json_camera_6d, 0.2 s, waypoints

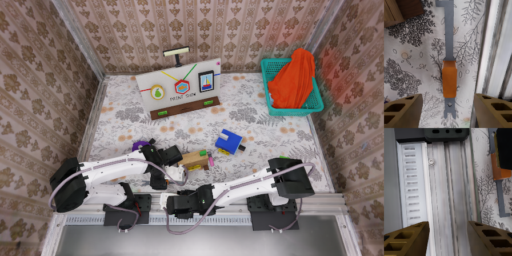R -53 302 836, -42 32 85, 8 -92 39, 37. L -127 218 903, 3 49 87, 0 87 -49, 50. Camera 949, -3 -49 -87
{"right": {"position": [-0.053, 0.302, 0.836], "rotation": [-0.902, -0.233, -0.363, 0.083, -0.919, 0.386], "gripper": 0.037}, "left": {"position": [-0.127, 0.218, 0.903], "rotation": [1.000, -0.015, -0.022, 0.002, 0.872, -0.490], "gripper": 0.050}}

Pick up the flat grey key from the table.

{"right": {"position": [-0.053, 0.303, 0.835], "rotation": [-0.903, -0.231, -0.361, 0.080, -0.919, 0.386], "gripper": 0.038}, "left": {"position": [-0.129, 0.220, 0.908], "rotation": [1.000, -0.012, -0.019, 0.001, 0.872, -0.489], "gripper": 0.050}}
